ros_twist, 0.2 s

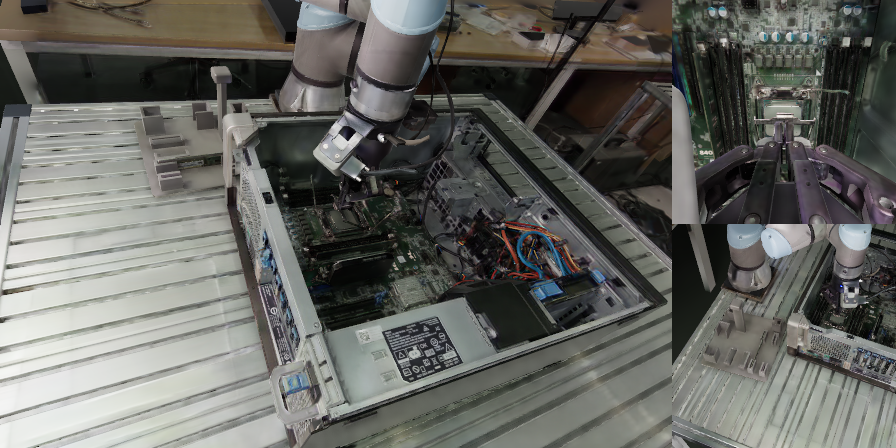R 337 -68 74, 0 0 -100, -100 1 0, 1. Camera 699 -318 486, -56 38 -73, 36 91 20

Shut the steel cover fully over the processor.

twist: {linear: {x: 0.000, y: -0.010, z: -0.011}, angular: {x: 0.00, y: 0.00, z: 0.00}}
gripper: {position: 0.000}
